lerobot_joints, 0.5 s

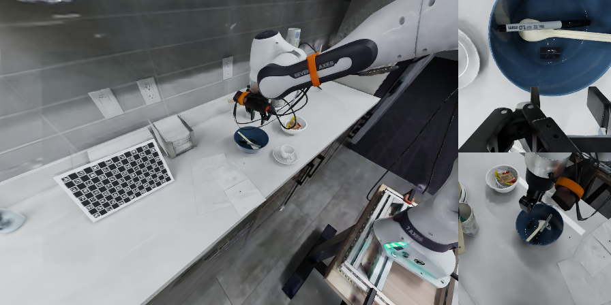R joints 26 24 -16 -97 -4 121 92, 660 103 155, 5 -15 -99, 97 23 2, 51. Camera 274 599 601, 51 -43 -74, -63 -78 1
{"j1.pos": 26.0, "j2.pos": 23.8, "j3.pos": -16.1, "j4.pos": -97.0, "j5.pos": -4.4, "j6.pos": 121.1, "j7.pos": 91.6, "grip.pos": 58}

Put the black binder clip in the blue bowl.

{"j1.pos": 26.8, "j2.pos": 25.7, "j3.pos": -16.9, "j4.pos": -94.4, "j5.pos": -4.0, "j6.pos": 119.0, "j7.pos": 91.8, "grip.pos": 57}
